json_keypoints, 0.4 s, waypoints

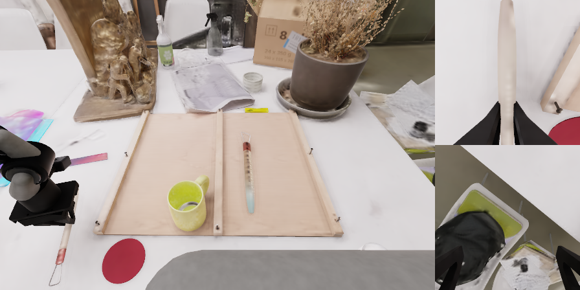R 378 -519 309, 0 0 -100, 77 64 0, 89. L 274 398 49, -1 1 -100, 25 -97 -1, 12. Base. Camera 65 60 503, 69 1 -72, 1 -100 -1
{"right": {"points": [378.1, -519.1, 429.2, 336.3, -554.6, 309.3, 419.9, -484.2, 309.1]}, "left": {"points": [275.6, 397.3, 168.8, 278.4, 382.8, 48.7, 270.4, 413.5, 49.0]}, "base": [0.0, 0.0, 0.000]}

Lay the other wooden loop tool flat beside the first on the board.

{"right": {"points": [378.0, -519.0, 429.0, 336.5, -554.5, 309.0, 420.1, -484.1, 309.1]}, "left": {"points": [278.4, 389.4, 214.7, 276.7, 380.3, 94.7, 277.1, 400.3, 94.8]}}
